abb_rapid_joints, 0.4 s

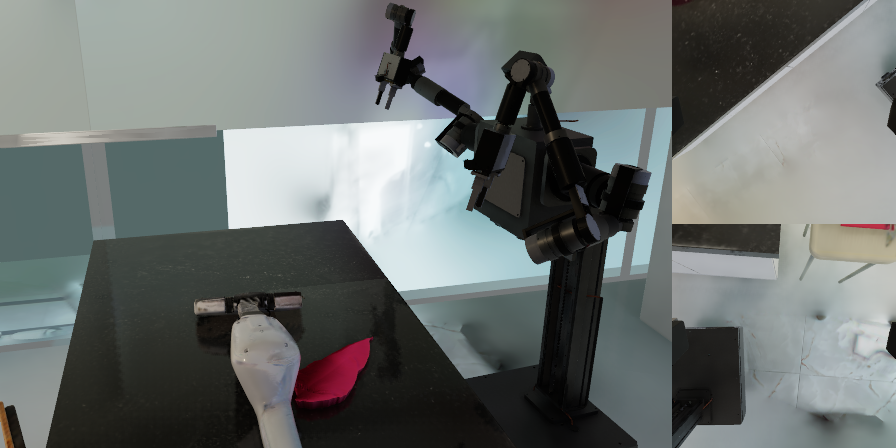R joints 46 24 20 -108 120 129 55, 327 -493 399, 31 -1 -95, -2 -100 1, 82. L joints -13 56 -48 -103 -100 135 -28, 479 411 342, 29 -1 -96, -67 -72 -20, 82. Torso joints 547. Base. Head 0 40. Camera 1222 1658 812, -30 -89 -34, -95 32 0
T_ROB_R: MoveAbsJ [46.1,23.7,20.1,-107.8,119.9,128.7,54.9], vmax, fine, tool0;
T_ROB_R: g_MoveTo 81.8;
T_ROB_L: MoveAbsJ [-13.4,56.3,-48.3,-103.4,-99.6,135.0,-28.2], vmax, fine, tool0;
T_ROB_L: g_MoveTo 82.0;
Set_torso [546.7];
Set_base [0.0,0.0,0.0];
Set_head [0.0,40.0];

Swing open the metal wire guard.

T_ROB_L: g_MoveTo 81.8;
Set_base [15.8,11.8,-0.2];
